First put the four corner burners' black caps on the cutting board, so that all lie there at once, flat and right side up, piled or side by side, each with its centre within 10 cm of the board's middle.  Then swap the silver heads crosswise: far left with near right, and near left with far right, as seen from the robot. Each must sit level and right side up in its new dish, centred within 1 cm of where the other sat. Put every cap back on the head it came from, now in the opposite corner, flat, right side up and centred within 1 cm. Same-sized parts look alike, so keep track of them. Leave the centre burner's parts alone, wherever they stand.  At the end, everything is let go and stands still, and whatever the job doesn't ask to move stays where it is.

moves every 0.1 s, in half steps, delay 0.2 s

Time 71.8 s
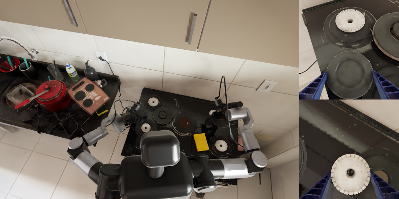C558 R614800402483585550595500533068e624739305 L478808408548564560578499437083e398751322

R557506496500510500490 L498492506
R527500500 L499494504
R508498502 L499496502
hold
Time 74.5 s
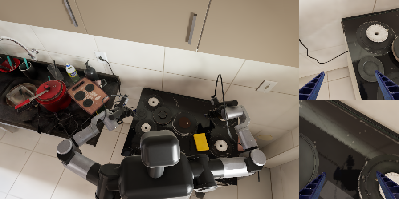C558 R600797403480585549593501537090e623740308 L456785411532563571591500459090e389738316

R363490505500480500505 L378452503500462500500
R361492504500478500500 L375462505502460501500
R363496505500480500500 L367478504500458500500
R363498505502480501500 L365484506501456498500
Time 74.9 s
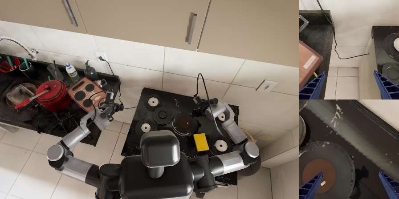C558 R571795405474585546587501549099e618743319 L433772412512562578599499485088e384728308

R363504503501480498500 L361496504502456501500
R365506504501480498500 L363504503502456501500
R365510506500480500500 L374508502500460500500
R369516505500482500500 L386506504500464500500
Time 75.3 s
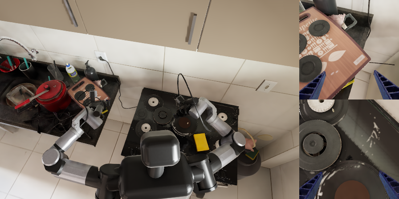C558 R543795406468585542580500561099e607749334 L405769414488560579599498516088e382724303

R369518505500482500500 L414506501501472498500
R369520505500482500500e400526547 L444510500501482498500
R369522505498482499500e396522542 L473508498500490500500
R370524503498482499500 L490506497
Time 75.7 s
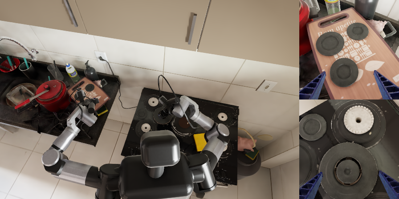C558 R515798407462584538570500571099e589754347 L385770415471560575592497538088e382724302

R384520505501484498500 L499506498
R394518504501486498500 L501504498
R425514507500490500500
R449510504500494500500
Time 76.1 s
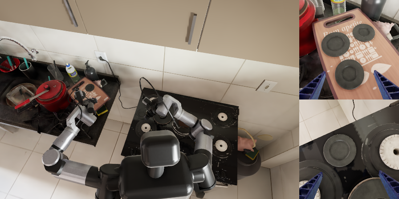C558 R488802408458585532561500580099e569757354 L382770414469559574591497541088e382725302

R478506504
R494502500
hold
hold
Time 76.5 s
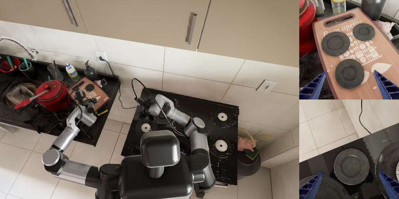C558 R479804408456585530557500582099e560756355 L382771414468560574591497541088e382725302

hold
R499516504 L498516506
R496534507 L497534510
R494548505 L496548507
R494550505 L496548507
R498542501 L499540504
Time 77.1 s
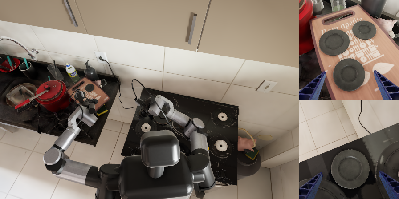C558 R478808410456584531557500582099e560757354 L382775416468560574591498541088e382727303

R501532498 L499532502
R501518498 L498516501
R499508498 L498506499
R501506498 L499506498
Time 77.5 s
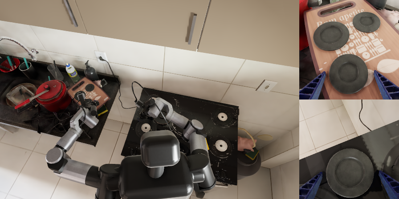C558 R478815410456584531557500582099e559760353 L382782416468559574591498541088e383731304

R501506498 L499506498
R502506499498500499470 L499506498498500499469
R503506497499500498470 L499506498498500499469
R503506497499502498483 L501504498498500499482
